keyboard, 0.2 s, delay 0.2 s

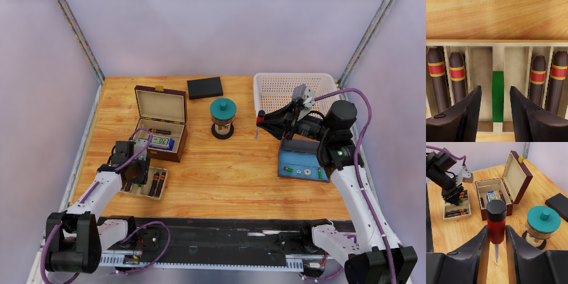R 130 616 429, -92 1 39, 39 1 92, 18. L -286 939 400, 8 87 49, 98 1 -18, 34. Camera 976, -1 86 50, 100 2 0

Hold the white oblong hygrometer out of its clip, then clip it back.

R> x18 L> d7 r17 w11 k2 q6 l2
